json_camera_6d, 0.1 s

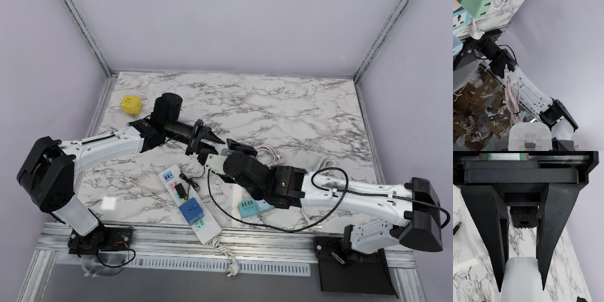R 1 2 711, -42 -45 79, 34 -88 -32, 55. L -20 -13 743, 94 34 6, 35 -88 -32, 26. Camera 872, -1 -47 -88
{"right": {"position": [0.001, 0.002, 0.711], "rotation": [-0.841, -0.137, -0.523, 0.345, -0.881, -0.323], "gripper": 0.055}, "left": {"position": [-0.020, -0.013, 0.743], "rotation": [0.055, -0.317, 0.947, 0.345, -0.884, -0.316], "gripper": 0.026}}

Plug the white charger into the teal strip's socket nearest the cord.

{"right": {"position": [0.003, 0.004, 0.713], "rotation": [-0.848, -0.140, -0.511, 0.339, -0.885, -0.320], "gripper": 0.055}, "left": {"position": [-0.020, -0.013, 0.743], "rotation": [0.055, -0.317, 0.947, 0.345, -0.884, -0.316], "gripper": 0.000}}
